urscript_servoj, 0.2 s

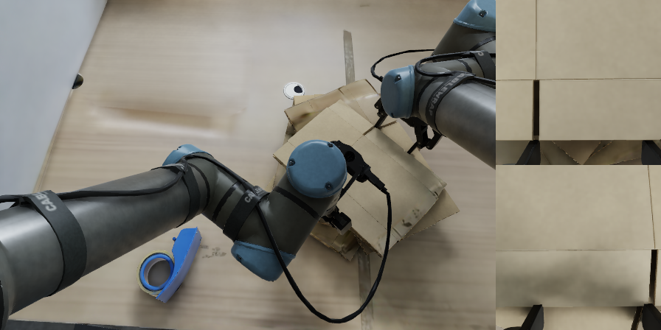R joints -74 -112 -103 -63 101 -124, 540 -231 75, -20 17 -96, 66 75 0, 87. L joints -120 -100 -128 -29 88 10, 358 -69 76, 19 -17 -97, -66 -75 0, 88. Camera 91 37 796, 43 6 -90, 12 -99 -1
servoj([-1.2861, -1.9554, -1.8044, -1.1000, 1.7629, -2.1571]) # right
rq_move(2) # right
servoj([-2.0955, -1.7424, -2.2294, -0.5045, 1.5391, 0.1803]) # left
rq_move(0) # left

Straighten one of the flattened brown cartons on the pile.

servoj([-1.2787, -1.9467, -1.8132, -1.0976, 1.7654, -2.1489]) # right
rq_move(0) # right
servoj([-2.1000, -1.7409, -2.2144, -0.5227, 1.5397, 0.1772]) # left
